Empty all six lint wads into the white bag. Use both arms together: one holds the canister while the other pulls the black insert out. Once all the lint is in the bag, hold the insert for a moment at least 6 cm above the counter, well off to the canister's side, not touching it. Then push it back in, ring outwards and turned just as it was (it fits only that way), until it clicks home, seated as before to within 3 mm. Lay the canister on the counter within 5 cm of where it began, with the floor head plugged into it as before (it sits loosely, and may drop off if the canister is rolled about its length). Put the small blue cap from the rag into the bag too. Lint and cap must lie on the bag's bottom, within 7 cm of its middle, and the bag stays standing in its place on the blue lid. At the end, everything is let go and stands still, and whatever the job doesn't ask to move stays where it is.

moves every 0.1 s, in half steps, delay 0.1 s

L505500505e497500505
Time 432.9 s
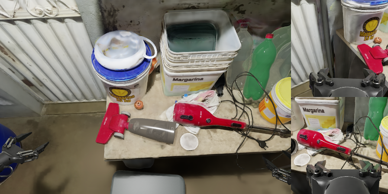C562 R616675284474558577596504529090e597643142 L392678303537561570589498455090e382645164

L517502517502506502500e487500515
L537506534503512504500e471502532
L556508550505516505500e458502549
L579508562507522505500e449500565
L601508568507526507500e442496582
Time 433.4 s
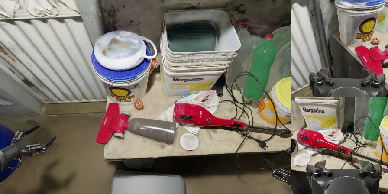C562 R616675284474558577596504529090e597643142 L403679312542560568584503446090e375644173

L615508570508530509500e439492599
L633508566510534510500e440484611
L644510560510536512500e442476625
L654514548511536514500e450466636
L655516536511538516500e460454642
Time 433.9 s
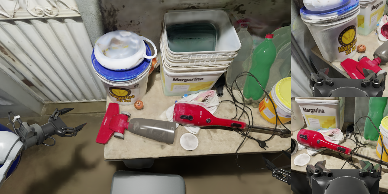C562 R616675284474558577596504529090e597643142 L436681330553559560565517426090e362639202

L656520517509538517500e473442648
L647526505512536520500e488430649
L636532488512536522500e503420646
L621540475510536522500e519414641
L598544469511532526500e533402632
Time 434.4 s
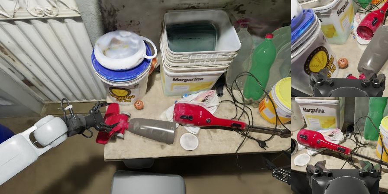C562 R616675284474558577596504529090e597643142 L472688331560564549534535413090e360621237

L575546465511530528500e547398621
L558546463511528526500e559398607
L534546467511524526500e568400591
L517546470511520526500e576404577
L501540475511518526500e579410562
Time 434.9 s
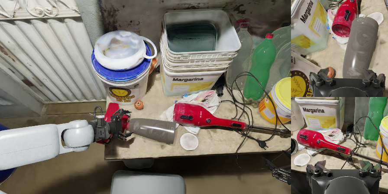C562 R616675284474558577596504529090e597643142 L485699324553572544505550413090e374597263

L490534480511516524500e576418549
L481526487510512522500e572430535
L478520492510510519500e564440527
L480514494507508515500e554454518
L483510497506506511500e541466513
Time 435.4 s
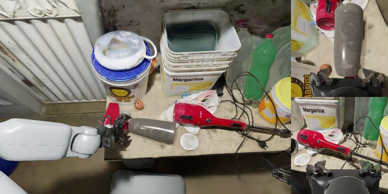C562 R616675284474558577596504529090e597643142 L481706321544577546486556419090e390581273

L489504498503504506500e523480506
L495502497e509492502
hold
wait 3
L504506499502500502500
L507510503504498501500
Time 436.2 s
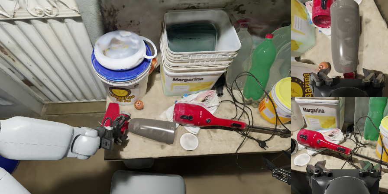C562 R616675284474558577596504529090e597642142 L480706321543577547483558420090e395578276

Re503454493 L516520507507496503500
Re505440493 L523528512509496504500
R501508494 L527534513509496504500
L524534518511494504500
Re504450497 L522530518509496504500e555530553
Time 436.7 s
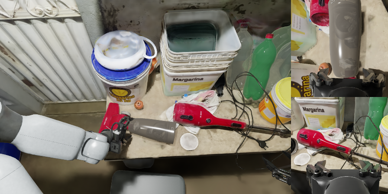C562 R616676283474559577596504529090e598636141 L485713324538574555485564425090e402584286

R500496502e506438497 L517528517507496505500e557518544
R502506498 L511518516507498503500
L506514509
Re502466500 L501506508e522498510
Re502466500 L501500508e520494506
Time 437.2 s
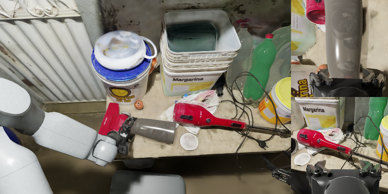C562 R616675284474558577596504529090e598631141 L488717327536573558485566427090e410589293

L499498506
L499500504
R491500504500496502460 L499500504502498500460
R483506505501492504460 L499500504502498500460
R459516510502484512465 L500500500500500500460e521490504
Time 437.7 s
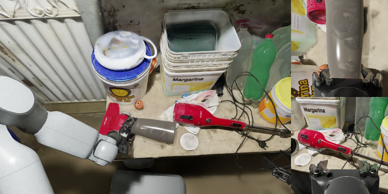C562 R614676284471558576595505532060e601628143 L488717327536572559485567427075e412588294

R441526511501478516484e535486526 L500500500500500500460e527484503
R416536518502466522495e557492544 L498500500500500502460
R398546519501458528500 L498500500500500500460
R387552526502454532500 L498496500500500502490
R379552529502450532500 L496492501e524480497
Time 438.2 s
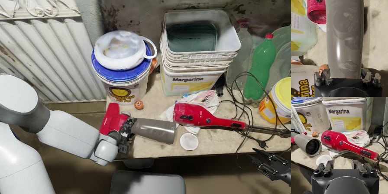C562 R594684288439547564578521559045e614628156 L488717327536573559485567427075e415585294

R375554528502448532500 L496486499501502504490e527470493
R373552528502450532500 L496480499503502506490
R375556530499456529500 L499482496503508504490
R376558532498460523500 L503486493502512502490
R376560536499472515500 L501494496502510498490
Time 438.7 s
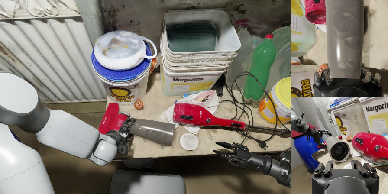C562 R565696296410525535542535584045e633630189 L486715326535574557479566428075e417582293

R379562539498482509500 L502500498501508496490
R392556531497490505500 L500506502501504496490
R405554524496494501500 L501508504501502496490
R431536513 L501506506
R452522503 L501504506501500496490
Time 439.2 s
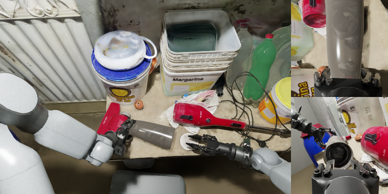C562 R542708305407522529535536586045e638627221 L486717325540573556477566429075e416582293

R478512500 L501502504
R491506498 L501500504
R498502498 L499500504
L499500504
L499498504
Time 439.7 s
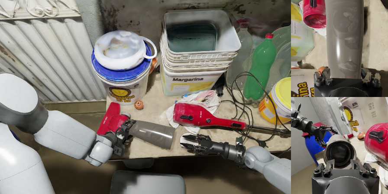C562 R540709305406522528534536587045e637627227 L486717325541572556478567429075e416583293

L499498504
L499498504
hold
hold
hold
hold
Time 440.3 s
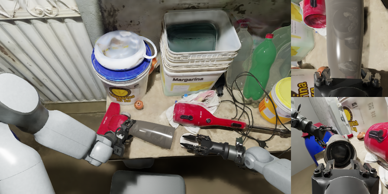C562 R540709305407522528535537586045e637628227 L486717325541572556478567429075e416583293

hold
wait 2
R486502503
R473504507
R447506510
R430508515
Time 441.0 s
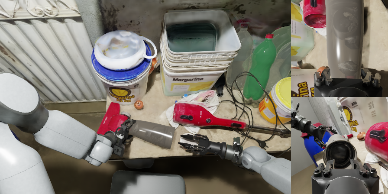C562 R535710307407522530536537586045e636628231 L486717325541572556479567429075e416583293

R429504511
R439504510
R459504508
R472502505
R486500503
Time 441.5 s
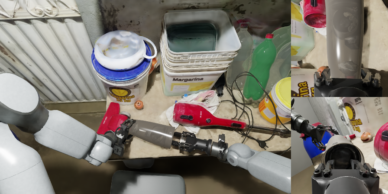C562 R523712310407522528535537586045e634629240 L486717325541572556479567429075e416583293

R490498502
R494498503
R494498503
R493500503
R493500503
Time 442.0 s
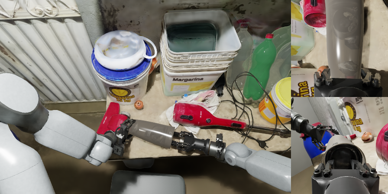C562 R521712310407521528535537586045e633630242 L486717325540572556478567429075e416583293

R494500503 L504500497
L505500495
R496500501500500500540 L505500495
R498498500500500500540 L505500495
R495498497500498500534 L506500497
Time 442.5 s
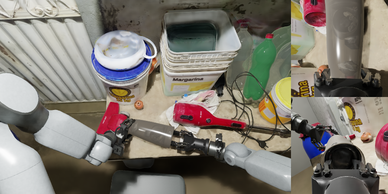C562 R521712311407521529535537586055e633630242 L485717326540572556478567429075e416582293

R495498497500498500534 L506500497
R496498499500500500534 L506500497
R496498499500500500534 L506500497
R495498497500498500534 L506500497
R497498496500498500534 L506500497
R499498496500498500534 L506500497
R501498496500498500534 L506500497
R503498495500498500534 L506500497
R505498495500500500534 L504500497
R507498495500500500534
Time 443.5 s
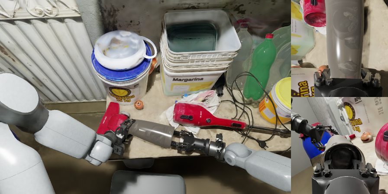C562 R522712311407522529536537586055e633630242 L486717325540572556479567429075e416583293

R507498495502498500534
R507498497502498500534
R509498496500500500534
R509498496500500500534
R512500498500500500534 L496502501
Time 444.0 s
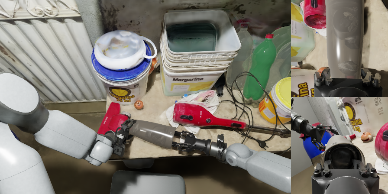C562 R523711310407521529535537586055e634630241 L487717325541572556479567429075e417583293

R512500498500500500534 L494502501
R512500498500500500534 L494502503
R510500500502500500534 L493502503
R508502500502500500534 L494502503
R508502500500500500534e504506487 L494502503
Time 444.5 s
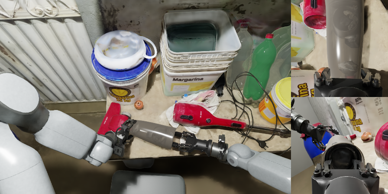C562 R524712309407521529535537586056e634630239 L486717325541572556478567429075e417583293

R504500501500500500533e504506489
R504498501500500500533
R502498502500500500533
R502500502500500500533
R502500502500500500533
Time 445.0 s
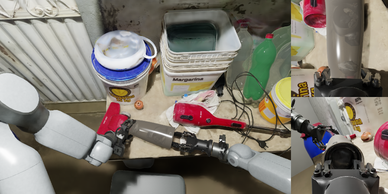C562 R524712309406521528535537586056e634630239 L486717325541572556479567429075e417583293

R500500502500500500533
R500500500500500500533
R500500500500500500533
R512498498500500500533
R521496494500500500533
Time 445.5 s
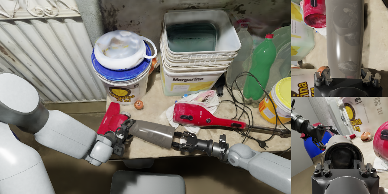C562 R526711309406521528534537586056e635630236 L486717325541572556479567429075e417583293

R537494491502498498533
R549490489502496498533
R563488486500496500533
R570490485500498500533
R584494482500502500533
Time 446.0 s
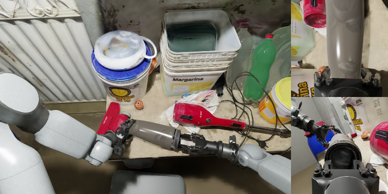C562 R537709305405521524531537587056e637629228 L486717325541572556479567429075e417583293

R596496480502502500533
R598498479502504498533
R590496483500504498533
R575482486500502500533
R562468492502502500533
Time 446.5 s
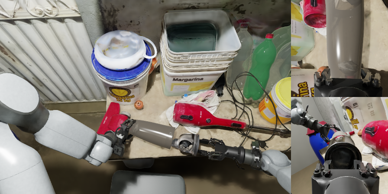C562 R558708298405522524531538587056e638628216 L486717325541572556479567429075e417582293

R545454500502502500533 L500494500
R535450503502500500533 L498488500500500502490
R511436516502496502533 L494474501501500506490
R491428528502494502533 L494464501503502506490
R473416538505492503533 L492452501503502504490
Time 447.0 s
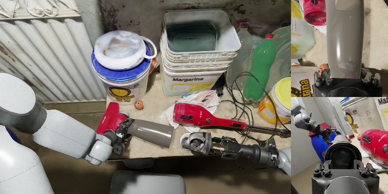C562 R564695300405522522529538588056e638628208 L484714326537573557477566429075e416577289

R465412539505490503533 L486448501503500506490
R459410540505490503533 L469438506503494504490
R457410541502490502533 L455434509502492502490
R453412540502490502533 L437422514502488502490
R449412542505488503533 L428412516502486502490
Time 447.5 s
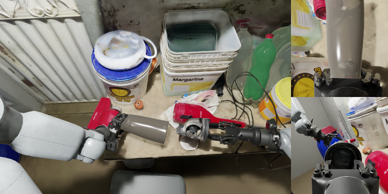C562 R555675309403520515522538590056e638627214 L473700327530575559478565428075e411564272

R441410546505488503533 L422404519504484501490
R434406551502488502533 L422402519504484501490
R429402554502490502533 L422400519504486501490
R425402555504490501533 L423398521504488501490
R425406553504490499533 L423396525504490501490
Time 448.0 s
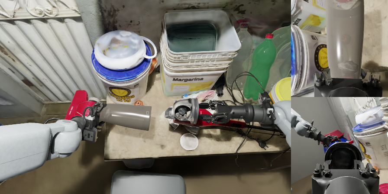C562 R540652322402517507513538591056e636622229 L453678330521576562487565425075e404551241

R423406553502490500533 L422392529507490503490
R421406554502490502533 L420392531507490503490
R421408554502490502533 L422390529504490501490e498502405
R418416560502494500533 L424390529504492501490e499506419
R417420567502498500533e459470583 L424386531506494501490
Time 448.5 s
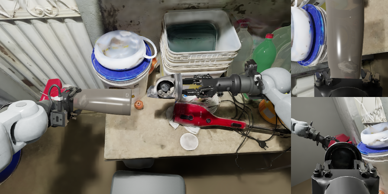C562 R522630336401516501507538592056e630614248 L433654335515576563492564424075e404548216

R414434573502506500533e459476573 L420388531506494501490
R412448582502514502533 L419388534506492501490
R413472588500522500533 L414396543504492501490
R416486591500528498533 L412402551504492501490
R420502593500534498533 L406418565506490501490
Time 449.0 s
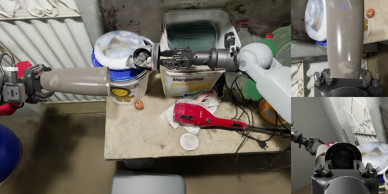C562 R502619359403516519524537590056e620609264 L413630343510576564497565424075e404549210

R418508591500536500533 L408432572504490499490
R420514582500534498533 L407456581502490500490
R423512576500532498533 L408466593504490501490
R432508562500526500533 L419478589502492502490
R442508548500520498533 L426482583502492502490
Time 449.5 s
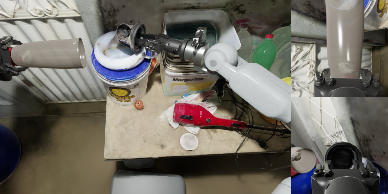C562 R486621381414516549551537577056e612607274 L391622362505576565504565424074e400550224

R459508532511510492533 L440484570504494501490
R473502519522502486533 L452484558504496501490
R490504510536496475533 L471486538
R494500503549492466533 L482486526
R498496498560488460533 L494488513
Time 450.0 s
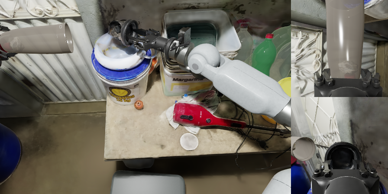C562 R481623386418517555557507582056e606604279 L379621373502575566507566425074e398553237

R495498497565486455533 L501490508
R495500497564486453533 L505490505
R495498497566484453533 L505490505
R498498498568484452533 L505490503
R500498502568488452533 L505490503
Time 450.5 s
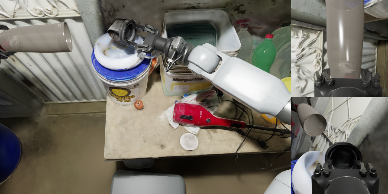C562 R480624384418518554533438571056e603597278 L379621374502575566507566425074e397553238

R500498502566488453533 L503492504
R496496499566486453533 L502494502
R498496498568486452533e489480498 L500496502
R498496500568486452533e489482498
R498496500563486457533
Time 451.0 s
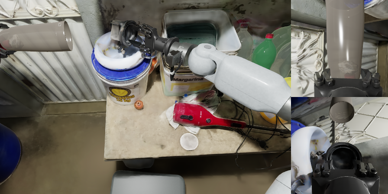C562 R480626384420519556491402520056e600591277 L380620374502574567506566426074e397553237

R498496500561486458533
R500496502552488464533
R500494502543492471533
R500496502529496480533
R498498500518496488533
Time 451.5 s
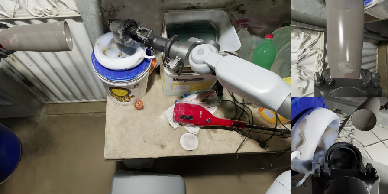C562 R481627385420519557462410478056e598587276 L380620374502574567506567426074e398553237

R496496499509496494533
R498496500502500498533
R500496500500500500533
R500496500500500500533
R498496500500500500533
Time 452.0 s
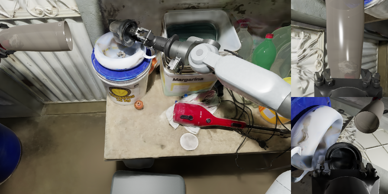C562 R481626385420519557460412474056e597586276 L380620374502574567506567426074e398553237

R498498500502500500533
R500498500502500500533
R500498500500500500533
R500498500500500500533
R500500500500500500533
R500500500500500500533
R500500500500500500533
R502498498495500505533
R504498497489502508533
R509496494477506517533
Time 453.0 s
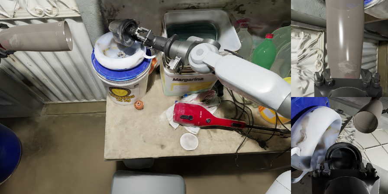C562 R481625385420519557463410477056e598586276 L380620374502574567506567426074e398553237

R510498488464508525533
R517494483449510534533
R521492480439512542533
R531490461427510542533 L506500501
R538498444418504540533 L515498501498498500490
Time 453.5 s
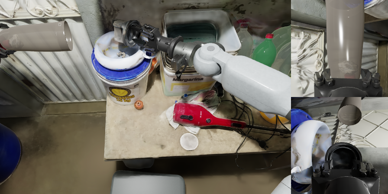C562 R484624379419523554492404528056e605589272 L380620375502574567506567426074e398553238

R550492429417498534533e555526459 L534500506498498502490
R554492422416492530533e552530462 L548502507
R558492422414492531533 L567504510498502502490
R562498427414494529533 L573504511497500505490
R560500428414492529533 L581504511497500505490
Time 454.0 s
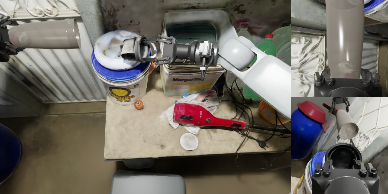C562 R496623359409533525509455589056e615595264 L392619377499575566505566425074e404550239

R557500426414492529533 L580504511499502504490
R553504435421494525533 L569502511498502509490
R548504440429494524533 L561498509496500511490
R538506454445496519533 L546490506495500515490
R532508465456496514533 L533486502495500519490
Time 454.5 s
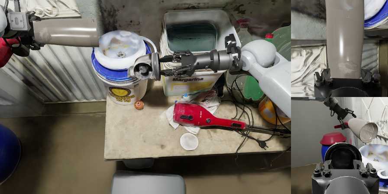C562 R508622343402521500504522597056e621601260 L409617380493576565499565424074e415546243

R522504476469496510533e513524493 L519482503495498519490
R515506485481498506533e511522494 L515482501495500517490e514498508
R509500492493500503533 L509482502497500515490e499502506
R504500497496500503533 L511482504498498511490
R500498498498500502533 L511482502498498511490
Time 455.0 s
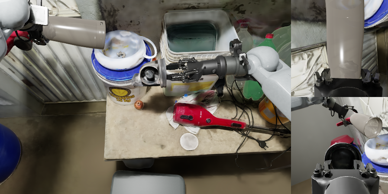C562 R511623339401516496502537593056e623604259 L413613381482576562490562422074e421544245

R500500498500500500533 L511482502498500513490
R500500498500500500533 L506482501498500513490e497502507
R500498498500500500533 L506484501496498513490e490506510
R500498500500500500533 L509486502498498509490
R500498500500500500533 L507490503499500506490
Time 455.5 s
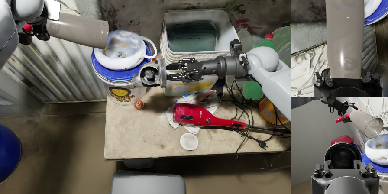C562 R511623339401516495502537593056e623604258 L416609382474575561483559421074e424544247

R500500500500500500533 L498494500
R500500500500500500533 L493498497e488504502
R500500500500500500533 L493500497e486504503
R500500500500500500533 L496502499
R500500500500500500533 L496502499
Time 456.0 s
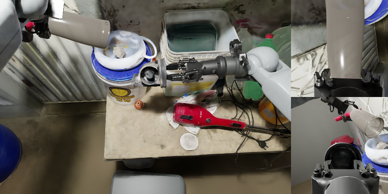C562 R511623339401516495502537593056e623604258 L417608382474575561482559421074e424544247

R500500500500500500533 L493502497
R500500500500500500533 L493500497
R500500500500500500533 L496500499
R500500500500500500533
R500500500500500500533
